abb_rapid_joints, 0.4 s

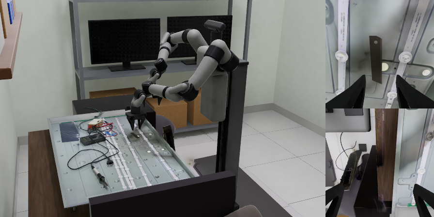R joints -53 73 -75 -141 -7 59 -57, 300 -190 162, -1 -1 -100, 100 -3 -1, 89. L joints -41 5 -66 -87 -38 77 -77, 440 -42 87, 1 0 -100, -99 -17 -1, 39. Camera 912 1701 859, -32 -88 -34, -94 34 0
T_ROB_R: MoveAbsJ [-53.2,73.4,-74.9,-140.8,-6.6,58.6,-56.9], vmax, fine, tool0;
T_ROB_R: g_MoveTo 89.2;
T_ROB_L: MoveAbsJ [-40.7,4.9,-65.7,-87.4,-37.6,77.0,-77.5], vmax, fine, tool0;
T_ROB_L: g_MoveTo 39.2;

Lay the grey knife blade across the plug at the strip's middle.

T_ROB_L: MoveAbsJ [-36.9,3.7,-63.9,-83.5,-39.1,74.0,-74.9], vmax, fine, tool0;
T_ROB_L: g_MoveTo 32.8;
